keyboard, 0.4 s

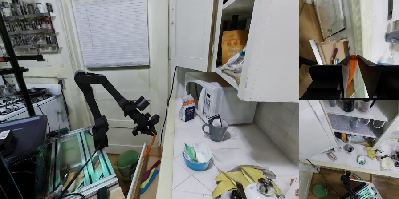R 4 495 717, 63 78 -4, 75 -61 -26, 15. Camera 510, -2 36 93, 100 4 0

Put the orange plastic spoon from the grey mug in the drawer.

> r7 i1 l1 x15
